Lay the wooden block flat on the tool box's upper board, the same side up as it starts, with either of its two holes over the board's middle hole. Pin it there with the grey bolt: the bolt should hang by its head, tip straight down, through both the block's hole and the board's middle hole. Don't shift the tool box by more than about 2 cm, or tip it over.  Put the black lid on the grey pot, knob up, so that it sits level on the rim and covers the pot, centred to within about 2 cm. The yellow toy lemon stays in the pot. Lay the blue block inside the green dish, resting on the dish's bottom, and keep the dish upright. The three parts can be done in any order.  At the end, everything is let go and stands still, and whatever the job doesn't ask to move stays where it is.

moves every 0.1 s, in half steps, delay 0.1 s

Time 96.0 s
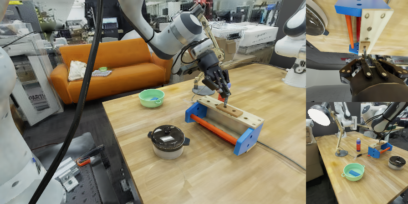C530 R564570382540574446582498558018e448463363

hold
hold
R500502503
R500506503
R500506503
R500504503
R502504501
R503502502
R504502501
R503502502
R503502502
R503502502
R503502502
R503502502
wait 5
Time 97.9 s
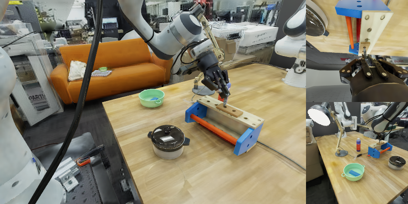C530 R564570383540574446581498558018e448463363

hold
R501506498
R501508498
R501510498
R501512498
R501510498
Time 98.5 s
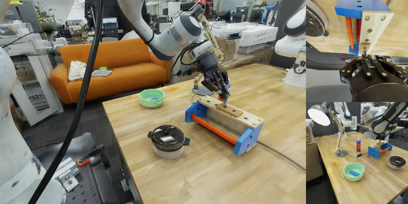C530 R564571383541574446581498558018e449464363

R501510498
R501510498
R501512498
R501512498
R501512498
R504512501
R507514500
R507514500
R507514500
R507514500
R504510501
R502500504
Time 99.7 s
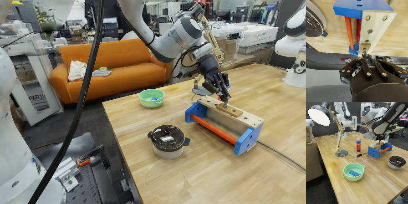C530 R565574382541573446581498558018e449465364

R500492507
R498492506
R498492503
R497494500
